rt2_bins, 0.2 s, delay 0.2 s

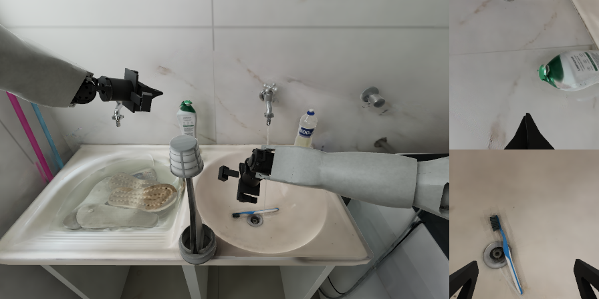R 668 -3 -4, 32 21 -92, 95 -12 30, 88. L 769 260 313, 64 -67 -37, -26 26 -93, 0. Base. Head 0 40. Camera 156 59 611, 76 1 -65, 1 -100 0

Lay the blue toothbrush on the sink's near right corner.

0 131 100 115 104 145 145 6 128 128 128 128 128 128 255 128 128 128 128 128
